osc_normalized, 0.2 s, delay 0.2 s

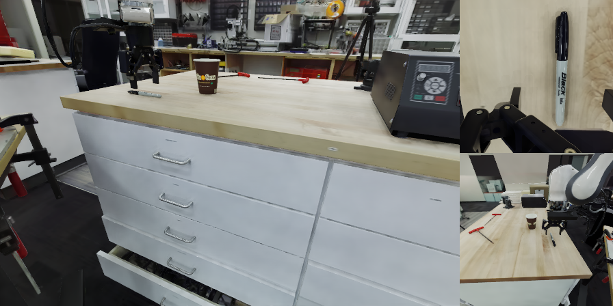R 457 177 33, -3 5 -100, 83 55 1, 86. Camera 321 -570 164, 46 76 -45, 86 -51 2

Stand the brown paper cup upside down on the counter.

[0.203, -0.232, 0.055, 0.298, 0.119, -0.189, -0.99]
